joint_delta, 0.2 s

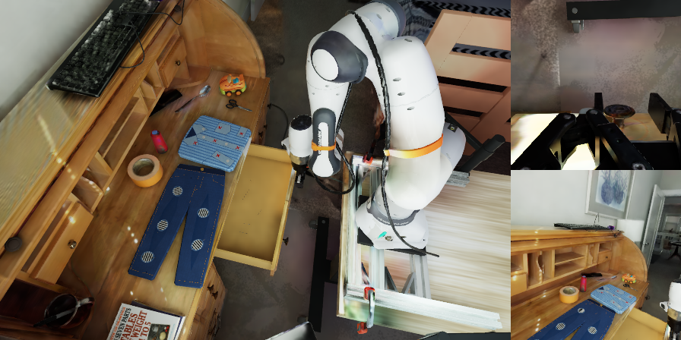R joints -30 36 -9 -153 -34 184 -2, 256 -177 56, -13 2 -99, 5 100 2, 50. Camera 315 458 1109, 11 -52 -85, -98 -20 0

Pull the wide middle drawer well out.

R515525486515503524503459
